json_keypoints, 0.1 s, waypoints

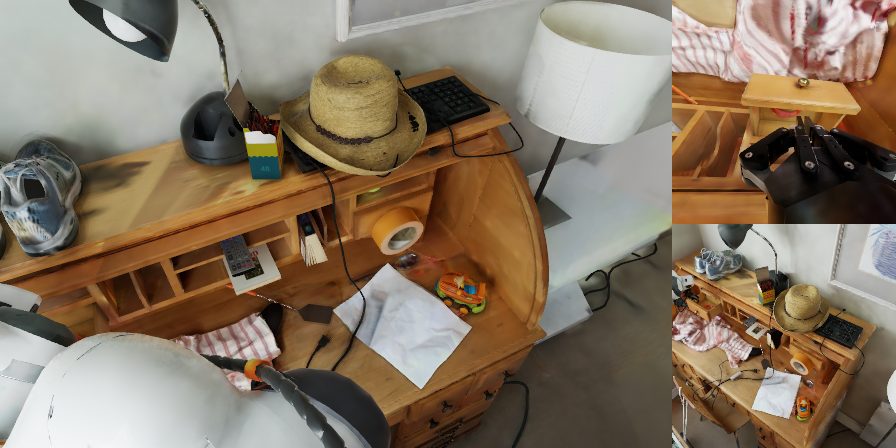R 611 470 272, 42 12 -90, -23 97 2, 9. Camera 117 89 993, 64 -21 -74, -32 -95 -1
{"arm": {"points": [560.0, 456.5, 380.3, 613.9, 456.2, 272.1, 607.3, 484.7, 272.7]}}

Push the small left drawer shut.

{"arm": {"points": [516.2, 413.4, 358.7, 570.8, 420.1, 251.5, 564.7, 439.5, 251.6]}}
